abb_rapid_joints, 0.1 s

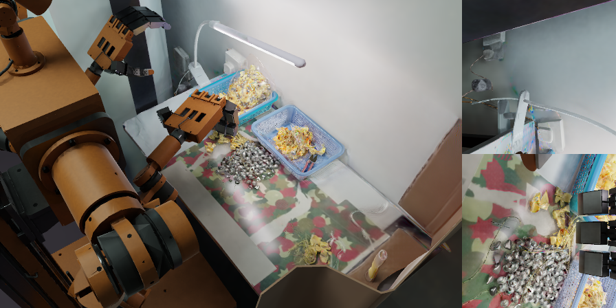R joints 88 -111 -118 -76 25 -12 -54, 384 73 98, -2 1 -100, -88 48 2, 60, tips -130 -49 135, -161 -116 132, -139 -146 130, -116 -172 117. L joints -58 -107 -122 102 -158 -72 -25, 406 434 164, 57 2 -82, 54 75 39, 121, tips -132 38 143, -217 178 106, -192 209 104, -161 233 94. Camera -44 -709 1049, 37 53 -76, 82 -58 0
T_ROB_R: MoveAbsJ [88.0,-110.9,-118.5,-76.2,24.9,-12.4,-53.9], vmax, fine, tool0;
T_ROB_R: g_MoveTo 60.4;
T_ROB_R: Set_thumb [-130.2,-49.2,135.1];
T_ROB_R: Set_index [-160.7,-116.5,132.0];
T_ROB_R: Set_middle [-138.9,-146.2,129.8];
T_ROB_R: Set_ring [-115.6,-172.1,116.7];
T_ROB_L: MoveAbsJ [-57.7,-106.6,-121.9,101.9,-157.5,-71.9,-25.4], vmax, fine, tool0;
T_ROB_L: g_MoveTo 121.0;
T_ROB_L: Set_thumb [-131.5,38.1,142.9];
T_ROB_L: Set_index [-217.2,178.4,105.8];
T_ROB_L: Set_middle [-192.2,209.3,103.9];
T_ROB_L: Set_ring [-161.2,232.6,93.5];

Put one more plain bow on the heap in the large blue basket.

T_ROB_R: MoveAbsJ [82.4,-110.4,-119.3,-78.6,27.4,-15.4,-57.2], vmax, fine, tool0;
T_ROB_R: g_MoveTo 60.1;
T_ROB_R: Set_thumb [-130.2,-49.8,134.6];
T_ROB_R: Set_index [-160.7,-116.5,132.2];
T_ROB_R: Set_middle [-138.6,-146.0,130.0];
T_ROB_R: Set_ring [-115.3,-171.8,116.8];
T_ROB_L: MoveAbsJ [-58.0,-106.3,-122.0,101.3,-157.7,-72.1,-25.4], vmax, fine, tool0;
T_ROB_L: Set_thumb [-131.4,37.5,143.2];
T_ROB_L: Set_index [-216.6,178.0,106.4];
T_ROB_L: Set_middle [-191.5,208.8,104.7];
T_ROB_L: Set_ring [-160.4,231.9,94.4];
